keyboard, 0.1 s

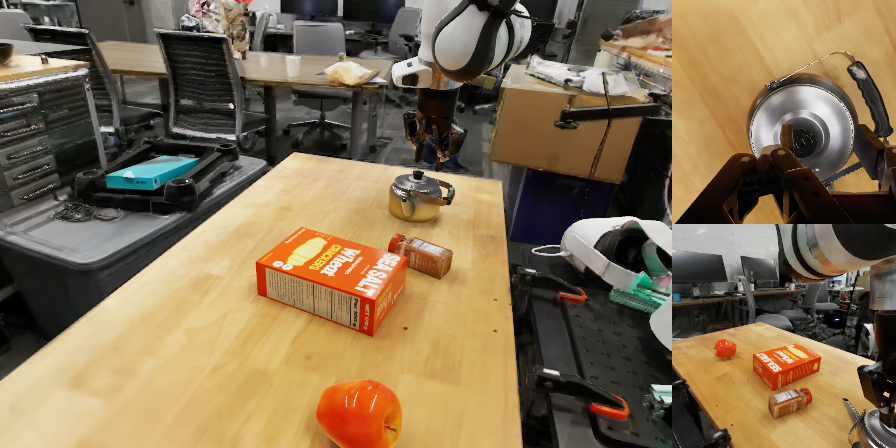R 208 299 874, 6 98 19, 69 10 -72, 45. Camera 423, 2 46 89, 100 -4 0

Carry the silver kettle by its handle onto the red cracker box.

> d4 f1 s4 i3 q1 x6
